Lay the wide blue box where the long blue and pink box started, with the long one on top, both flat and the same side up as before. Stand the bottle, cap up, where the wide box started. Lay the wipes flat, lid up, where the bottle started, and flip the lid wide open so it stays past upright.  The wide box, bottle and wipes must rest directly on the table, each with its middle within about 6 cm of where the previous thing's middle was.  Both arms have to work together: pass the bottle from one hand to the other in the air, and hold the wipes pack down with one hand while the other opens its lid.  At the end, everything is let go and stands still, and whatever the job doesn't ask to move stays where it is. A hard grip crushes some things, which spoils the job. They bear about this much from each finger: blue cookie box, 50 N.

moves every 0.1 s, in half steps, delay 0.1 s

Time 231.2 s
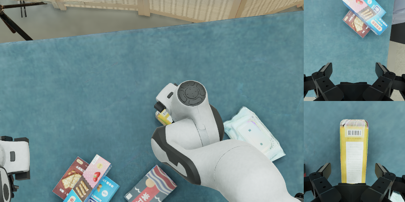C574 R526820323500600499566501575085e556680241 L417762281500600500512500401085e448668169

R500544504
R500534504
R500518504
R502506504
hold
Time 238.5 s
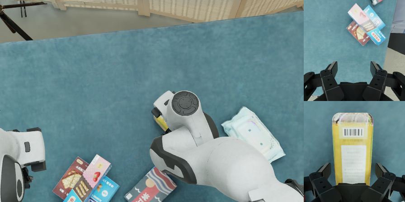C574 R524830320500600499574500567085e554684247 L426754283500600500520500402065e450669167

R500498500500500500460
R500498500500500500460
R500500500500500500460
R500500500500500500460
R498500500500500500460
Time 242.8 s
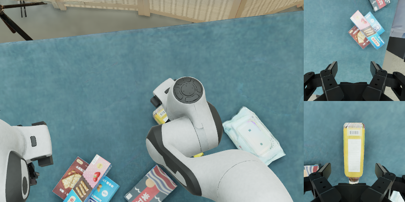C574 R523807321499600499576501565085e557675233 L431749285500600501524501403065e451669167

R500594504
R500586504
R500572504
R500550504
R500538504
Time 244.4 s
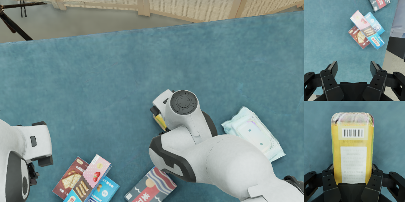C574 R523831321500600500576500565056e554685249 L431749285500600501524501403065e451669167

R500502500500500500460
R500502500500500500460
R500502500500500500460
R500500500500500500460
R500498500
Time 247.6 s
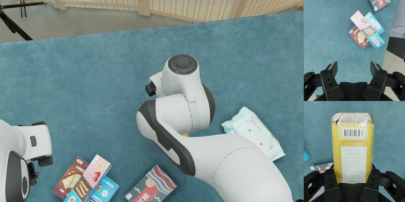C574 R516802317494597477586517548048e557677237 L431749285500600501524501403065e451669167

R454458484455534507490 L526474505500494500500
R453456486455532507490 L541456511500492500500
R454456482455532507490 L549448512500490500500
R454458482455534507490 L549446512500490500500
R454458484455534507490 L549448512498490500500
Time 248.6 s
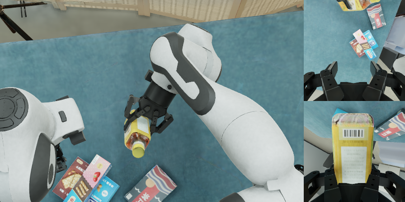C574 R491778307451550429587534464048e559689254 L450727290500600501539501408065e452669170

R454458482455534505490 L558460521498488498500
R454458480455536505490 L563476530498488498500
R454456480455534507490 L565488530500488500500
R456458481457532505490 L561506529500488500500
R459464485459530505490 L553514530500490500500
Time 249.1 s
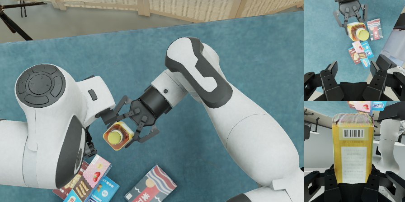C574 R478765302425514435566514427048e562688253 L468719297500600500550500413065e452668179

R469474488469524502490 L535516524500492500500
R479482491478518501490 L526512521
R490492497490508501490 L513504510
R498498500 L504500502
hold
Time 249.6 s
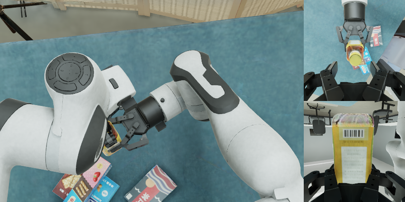C574 R472759299416500446554501416048e562684249 L475722301500600500554500416065e452667185

hold
hold
hold
hold
hold
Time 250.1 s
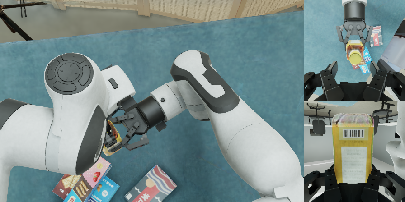C574 R472760300416500446554500416048e562684249 L475722301500600500554500416065e452667184

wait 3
L502518498
L504534498
L504554498
L502560500
L502552500
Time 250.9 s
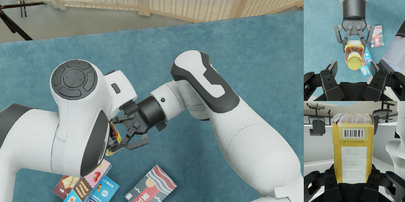C574 R472760300416500446554500416048e562684249 L475730301500600500554500416065e452668184

L502540500
L502516500
hold
L502496498
hold
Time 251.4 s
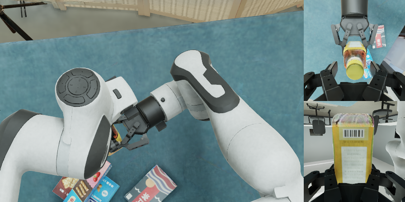C574 R472760300416500446554500416048e562684249 L475737301500600500554500416065e452668183

hold
hold
hold
L502500500500498500460
L500500500500498500460
L500500500500500500460
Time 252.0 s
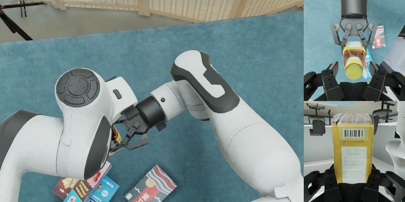C574 R472760300416500446554500416048e562684249 L475736301500600500554500416058e452668183

L500500500500500500460
L500500500500500500460
L500498500500500500464
L500498502500500500472
L500498502500500500472
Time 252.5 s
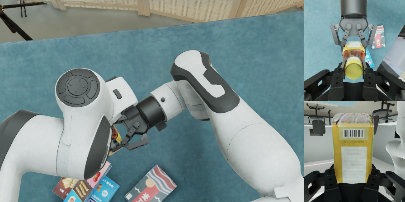C574 R472760300416500446554500416048e562684249 L475736301500600500554500416028e452668183

L500500502500500500472
hold
R500500500500500500537
R500500500500500500537
R500500500500500500537 L500498502
R500504500500500498530
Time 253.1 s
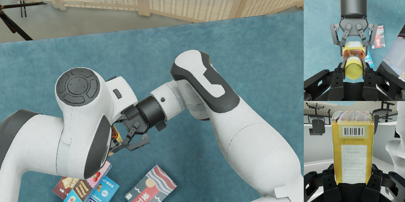C574 R472759300416499446554500416055e562684249 L475736301500600500554500416028e452668183

R528504519500500498522 L500494500
R558504537500500498514
R600504554506496499506 L476502515
R621510553512490497500 L454504535
R624524525531474494500 L424506563
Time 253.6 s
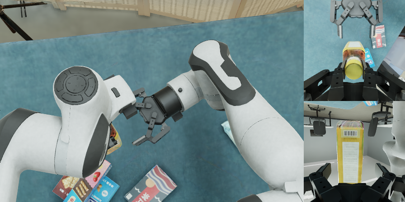C574 R487760307417502445555502417085e566686252 L473736303500600500554500416028e451668185

R623534501545464491500 L414508578
R617540484552458488500 L410506580
R619540484552460488500 L412506576
R623540483552460488500 L415508574
R621540482552460490500 L412510576
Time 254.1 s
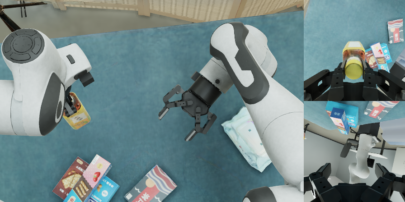C574 R519769307439536429580527446085e570687252 L449739322500600500554500416028e444669202

R619542482554460490500 L412514576
R619544482554462488500 L413518574
R621542482554462488500 L417528571
R619540480552460488500 L419536571
R619542482554462488500 L428556564
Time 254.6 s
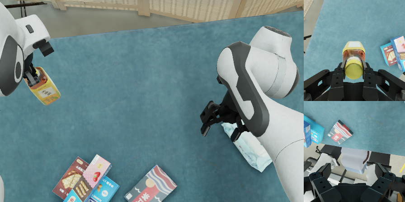C574 R551779304470574440594534495085e570677237 L426745341500600500554500416028e434676220

R619544482554462490500 L435570559
R621542482554462490500 L461594536
R621542484554460490500 L481608520
R611538485552464490500 L502610504
R603536484547468492500 L504606500
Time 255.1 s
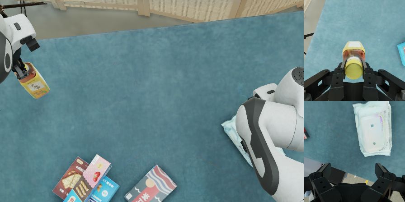C574 R583789301493597477589516542085e568668214 L414768351500600499554499416028e427686233

R576526489535474492500 L500582500
R555520495525482495500 L500562500
R522508501510490497500 L500536502
R506502501 L502526502
R496498502 L502520502
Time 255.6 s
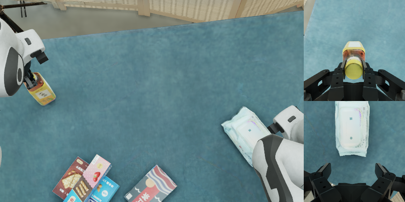C574 R598794299500600500581500559085e568667205 L414786350500600500554500416028e426689236

L502518502
L502508500
hold
hold
hold
L502504500
L500508500
L500512500
L500516500
L500500500
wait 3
R513522479500500500480 L500500500500500500540
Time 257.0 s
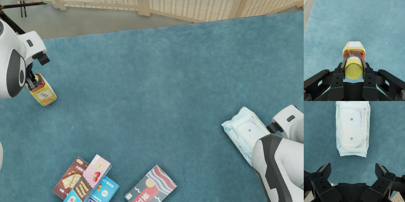C574 R598794299500600499581500559085e569667205 L414789351500600500554500416028e426689237

R525546457500502500480 L500500500500500500540
R533590444502500500483 L500500500500500500540
R532614449502500500492 L500502498500500500540
R517624476 L502482498498500500540
R506616499 L500458500500500500532
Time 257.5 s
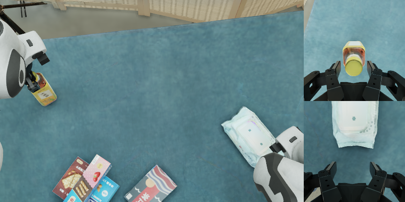C574 R603813288500600499582501558065e572669212 L414788351500600500554500416057e426689236

R497586512 L504426498500502498524
R499566510 L509414495500502496515
R494530517 L538434486502512486507
R485516526 L565458480503522478500
R481504542502490500500 L582490474503526472500
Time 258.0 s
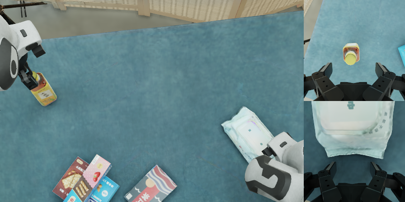C574 R603830290500600499581500558065e578675232 L419771350506600501548498413085e428684232

R486504549500480500500 L584500472506528470500
R488504567500468500500 L586502472506528470500
R482504582500458500500 L586502472506528470500
R467504591500454502500 L586498474506528470500
R463504586498454502500 L584498472506528470500
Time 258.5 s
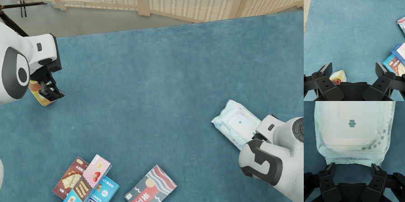C574 R597831306500600500562500578065e578678239 L442770343533595500522492403085e429681226

R456504579500454500500 L584498470506528470500
R451504577500454500500 L586498472506528470500
R441504570500454502500 L580500475503526472500
R435504569498454502500 L571500476503524474500
R430504562500454500500 L552500484502518480500
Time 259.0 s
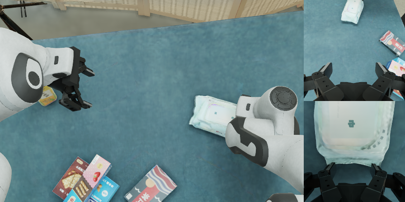C574 R585831326500600500522500597065e577684248 L465769335555583492495494400085e429680226

R425506555500454500500 L538500488502512486500
R420504545500454502500 L517498494503506492500
R421502539498452502500 L506498499
R420504531500456502500
R423504523500460502500
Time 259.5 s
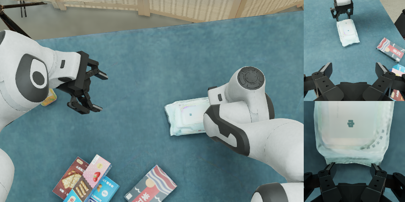C574 R564831339501600500478500598065e574689254 L471769333561578489487497401085e429681227

R440504513500470502500
R457502509500478500500
R479502506500488500500
R492504501
R500504500
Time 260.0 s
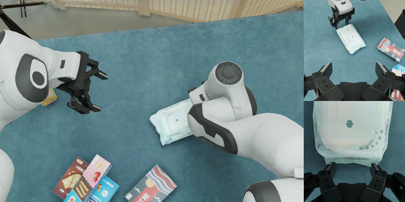C574 R553831341501600500458500591065e572691256 L471769333562578489487497401085e428681226

R498504500
R496504502
R498502502
hold
hold
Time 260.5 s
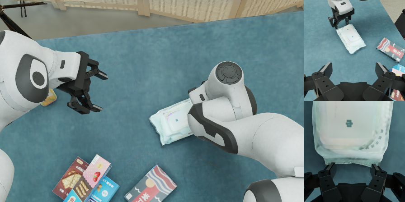C574 R553831341501600500458500591065e572691257 L471769333562578489487497401085e428681226

hold
hold
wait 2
R512472503500508502460 L525522491500494496460
R521444509502516504460 L552542484501488490460
R521406509503542510460 L586572472502480484460
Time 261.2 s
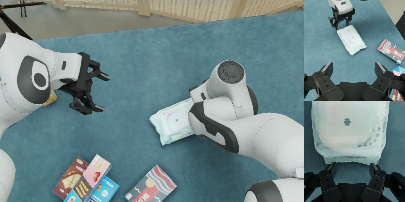C574 R554828342499600500462499592058e572690255 L474771332564577491489497401077e429680226

R510394501504566515460 L600580470502478480460
R493404487506572517460 L605582466504476480460
R487420476506572517464 L604580470504476480460
R469444458506572517473 L592588475504478480460
R456458446506572517481 L583600480504482482462
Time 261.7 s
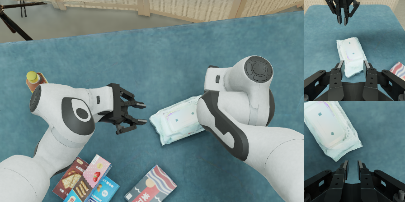C574 R554804341487599510523493597014e571678238 L500792324576565507510499400033e432681228

R438474430506572517490 L549596492503488488471
R433480423508574517500 L528580501503494494480
R433494419508572515500 L507552509502498496489
R435504422508572515500 L503540506
R454530446505550511499 L503520504
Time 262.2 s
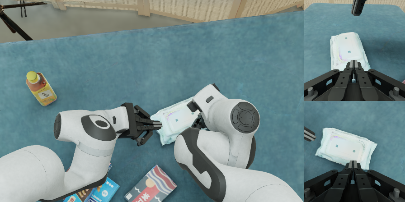C574 R539799324484595526581497559001e563670221 L509813321580559514517500401001e427692241

R474548469503528506499 L503504504
R495550493500514504499 L503496504
R496538500
R496514502
hold
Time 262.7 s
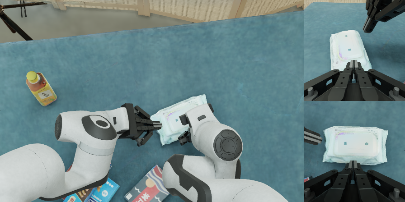C574 R534809317485594530591501542001e561671224 L509814321580559514517500401001e427694242

hold
hold
hold
hold
hold
hold
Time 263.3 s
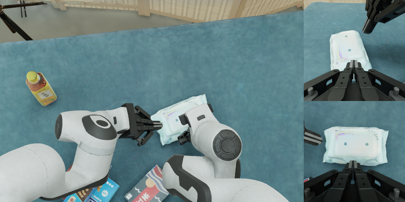C574 R534809317485594530591500542001e561671225 L510814321580559514517500401001e427694242

R500504500 L503508504500502500499
R500510500500502500499 L507516507500504500499
R502518500502504500499 L509528509500508500499
R502522500502506500499 L507532509498508500499
R502522498 L503532508
R500516500500504500499 L502530504
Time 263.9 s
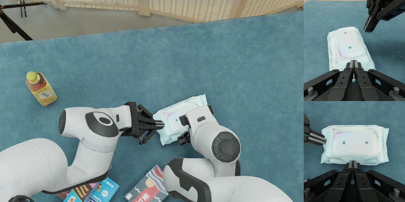C574 R534812317486594531592501539001e561672228 L511820323581558510513499401001e427699246

R500512502 L500524500
R500510502 L498522498
R500506502 L498518498
L498516498
L498512498
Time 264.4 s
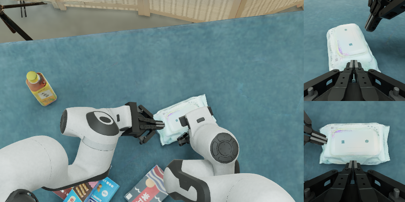C574 R534815317487594531593501538001e561674231 L512823323581558509512499401001e427702249

L498512498
L498512498
L498512498
L498512498
L498512498
L498512498
R500514502 L498516498
R500528504 L498518498
R499530506 L498518498
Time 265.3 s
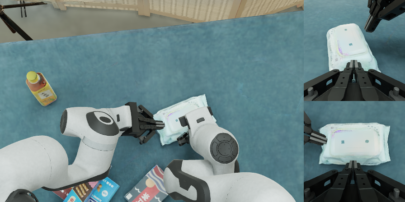C574 R534816317487594531592501538001e561674232 L512823323581558509512499401001e427702249

R499520508 L498518498
R497504510 L498518498
R495500509 L498518498
R495500511 L498518498
R495498511 L498518498
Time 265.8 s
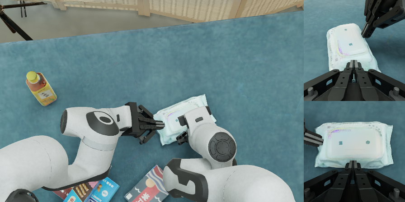C574 R534820319487594531592500538001e560676237 L512823324581557510512499401001e427702249

R493490511 L496518498
R493482509 L497518496
R493474509 L497518496
R490468513 L497518496
R494480503 L497518496
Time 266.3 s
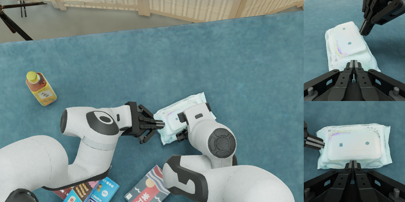C574 R533817321487594531592500538001e560676235 L512823324581557510512499401001e427702249

R499492494 L497518494
R499500490 L497518494
R503498494 L497518494
R500496498 L497518494
L497518494
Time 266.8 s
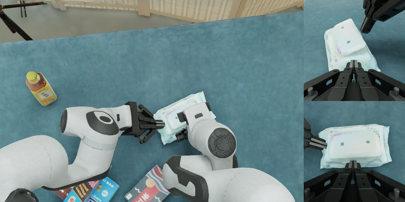C574 R533815320487594531592500538001e560675233 L512823324581557510512499401001e427703249

L497518494
L497518494
L497518494
L497518494
L497518494
L497518494
R504508502500494498499 L497518494
R507516505500488498499 L497520494
R505516513500492500499 L497520494
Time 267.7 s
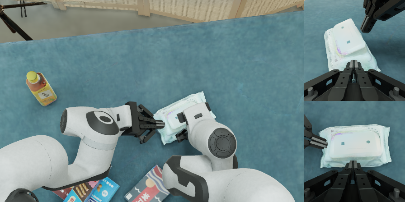C574 R533816320487594531591500541001e560675233 L512823324581557510512499401001e427703249

R498510520 L497520494
R488494519 L497520494
R488486513 L497520494
R489482525 L497520494
R486480537 L497520494
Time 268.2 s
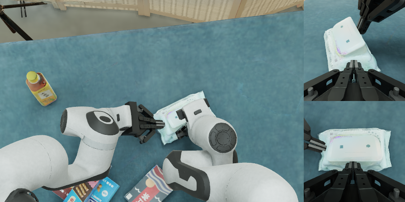C574 R532815324486594531590500543001e561676236 L512823324581557510512499401001e427703249

R475482553 L497520494
R470480563 L497520494
R470490567 L497520494
R472498563 L497520494
R483510542 L497520494
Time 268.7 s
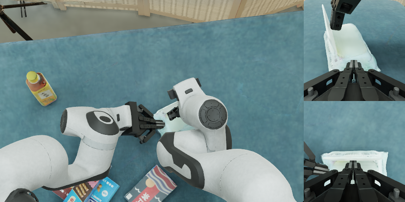C574 R526810337485594531590500543001e558677238 L512823324581557510512499401001e427703249

R491512525 L497520494
R502490498 L497520494
R510464487 L497520494
R516446470 L497520494
R519446460 L497520494
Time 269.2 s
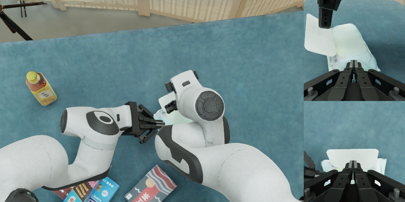C574 R525807340486594531590500543001e558678239 L512823324581557510512499401001e427703249

R511474473 L497520494
R503496492 L497520494
R498508504 L497520494
R499504506 L497520494
L497520494
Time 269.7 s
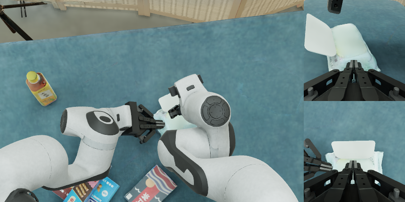C574 R527802335486594530590500543001e559674231 L512823324581557510512499401001e427703249

L497520494
L497520494
L497520494
L497520494
L497520494
R504472498500500500540 L481488492500500504540
R506444497500500500540 L465454490500500504540
R534428482500500500540 L427432485500500504540
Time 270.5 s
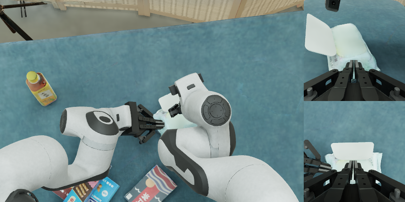C574 R527799336486594531590500543008e560673229 L510822324581558510513499401008e426701247

R558436471498500500540 L407426483500502500540
R581460463498500500540 L416454482500502500540
R579470465500498500540 L437470486500502500540
R560478471500498502540 L477486493500500502540
R545484475500500502540 L495494493500500502539
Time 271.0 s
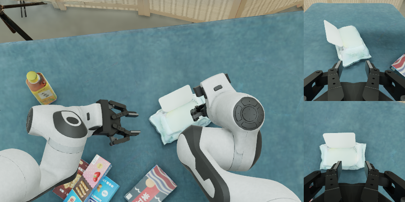C574 R544786330486594531590499543049e563668214 L492809322580558510513500401050e423689236

R518490488500500502532 L503502494500500500531
R503496492500500500523 L500502498500500500522
R495500495498498500515 L498500500500500500514
R498500498498500500507 L498500500500500500506
hold
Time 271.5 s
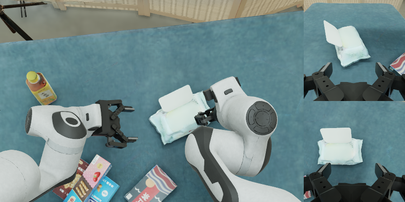C574 R548784328486594531590500543085e564668210 L492808321580559510513500401084e424688235

hold
hold
hold
hold
hold
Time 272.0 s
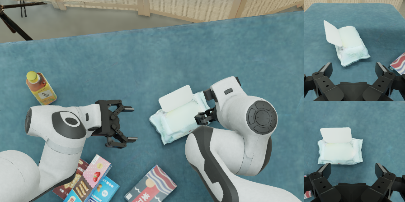C574 R548784328486594531590500543085e564668210 L492808321580559510513500401084e424688235

hold
hold
hold
hold
hold
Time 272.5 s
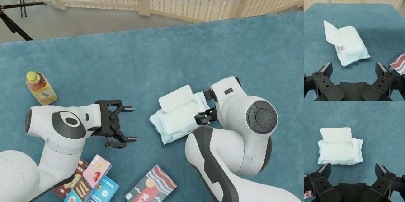C574 R548784328486594530590500543085e564668210 L492808321580559510513500401084e423688235

hold
hold
hold
hold
hold
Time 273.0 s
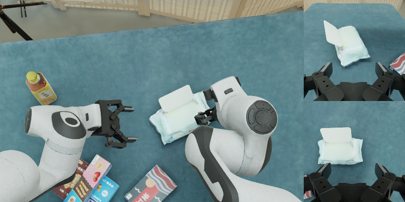C574 R548784328486594530590500543085e564668210 L492808321580559510513500401084e423688235

done
